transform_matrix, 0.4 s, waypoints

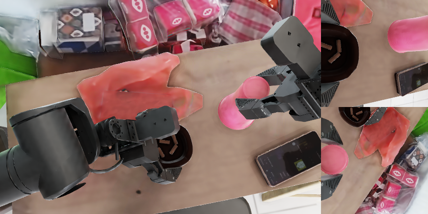R 339 -177 198, 33 26 -91, 63 -77 2, 58. L 282 -19 51, 3 -53 -85, -100 -6 0, 103. Camera 168 31 782, 28 -4 -96, -16 -99 0
right matrix: 0.698 0.634 0.335 0.339 0.580 -0.774 0.256 -0.177 0.421 0.015 -0.907 0.198; gripper: 0.058
left matrix: 0.053 -0.998 0.032 0.282 -0.849 -0.062 -0.526 -0.019 0.527 0.001 -0.850 0.051; gripper: 0.103

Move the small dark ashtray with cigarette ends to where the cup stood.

right matrix: 0.694 0.642 0.327 0.302 0.585 -0.767 0.265 -0.106 0.420 0.007 -0.907 0.186; gripper: 0.042
left matrix: -0.095 -0.994 -0.053 0.257 -0.846 0.109 -0.522 0.135 0.524 -0.005 -0.852 0.050; gripper: 0.086
